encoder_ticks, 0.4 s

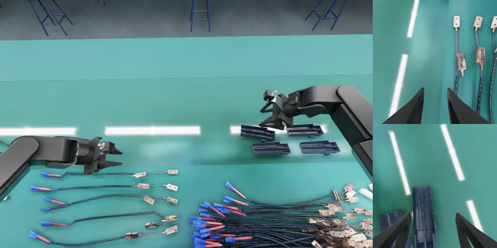R joints -26 36 21 -68 -24 69 41, 546 -257 95, 18 50 -84, 96 -29 3, 60. L joints 0 -47 -17 94 9 -63 -15, 397 254 82, 16 -60 -79, -99 -12 -11, 32. Torso joints 20. Base. Camera 219 26 617, 50 0 -87, 0 -100 0
1756,2452,2290,1273,1776,2832,2512,60,2049,1510,1849,3116,2150,1331,1874,32,20,0,0,2048

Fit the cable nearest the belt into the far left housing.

1736,2455,2316,1294,1813,2877,2474,61,2058,1502,1813,3117,2078,1314,1939,32,20,0,0,2048
